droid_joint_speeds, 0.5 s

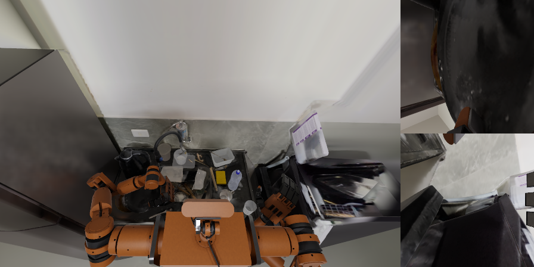R joints 86 -69 -135 -103 -121 102 116, 325 -433 265, 79 -2 -61, -1 100 -3, 114, tips -129 -30 147, -227 -162 111, -204 -195 108, -175 -220 96. L joints -144 -62 -32 123 107 105 0, 254 328 181, -28 95 -10, 65 11 -75, 19, tips -132 66 123, -123 95 115, -97 118 115, -71 140 105. Camera -120 35 1258, 68 -2 -74, 0 -100 3

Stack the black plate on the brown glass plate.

[0.00, 0.00, 0.00, 0.00, 0.00, 0.00, 0.00, 0.00, 0.000, 0.000, 0.000, 0.000, 0.000, 0.000, 0.000, 0.000, 0.000, 0.000, 0.000, 0.000, -0.22, 0.05, 0.22, 0.05, -0.05, -0.19, -0.13, 0.67, -0.002, -0.005, 0.004, -0.024, 0.026, 0.018, -0.024, 0.027, 0.018, -0.030, 0.034, 0.015]
